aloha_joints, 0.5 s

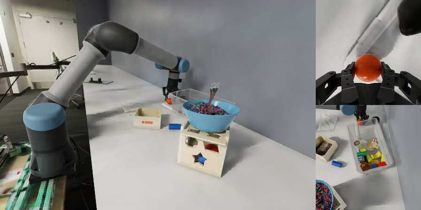R joints -168 -50 67 -102 -90 -31, 682 284 44, -9 -1 -100, 69 -73 -5, 45. Camera 124 -618 355, 43 85 -32, 90 -44 5
[-2.932, -0.866, 1.169, -1.781, -1.563, -0.549, 0.53]

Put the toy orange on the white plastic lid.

[-2.932, -0.865, 1.159, -1.767, -1.563, -0.549, 0.74]
